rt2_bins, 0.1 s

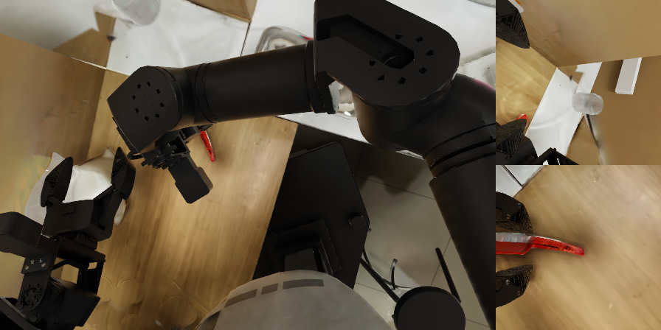R 350 89 21, 0 0 -100, -20 98 0, 43. L 367 221 197, 79 -13 -60, -17 -99 -1, 92. Camera 281 -103 700, -6 15 -99, -35 -93 -12

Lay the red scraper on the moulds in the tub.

0 129 127 126 128 127 128 135 128 128 128 128 128 128 0
